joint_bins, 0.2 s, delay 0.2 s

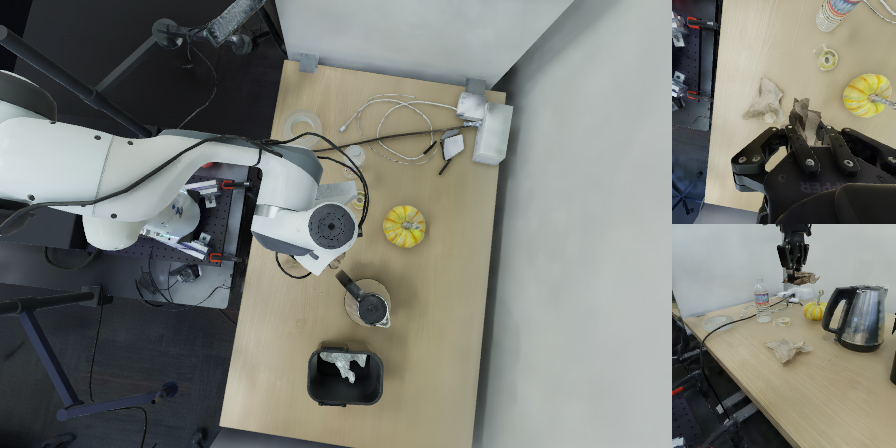R joints 11 -6 -15 -129 1 124 71, 505 -31 212, 0 5 -100, 97 23 1, 33. Camera 515 -94 1058, -1 11 -99, 99 11 1

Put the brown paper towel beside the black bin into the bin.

119 138 114 139 135 123 80 1
